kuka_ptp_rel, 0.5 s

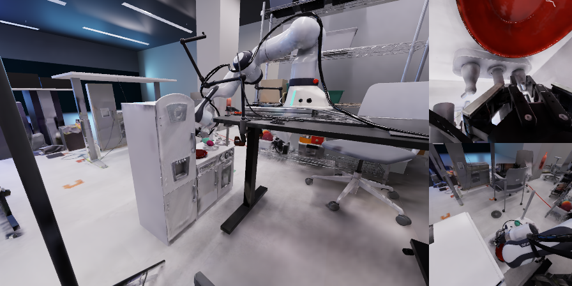R joints -6 100 32 -69 5 189 -48, 675 235 60, 42 40 -82, -46 87 18, 23. Camera -240 977 434, 62 -73 -29, -77 -64 0

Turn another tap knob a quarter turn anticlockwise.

PTP_REL {A1 -0.03, A2 -0.63, A3 0.27, A4 -1.69, A5 -1.48, A6 -0.33, A7 1.48}
GRIP(22.6)
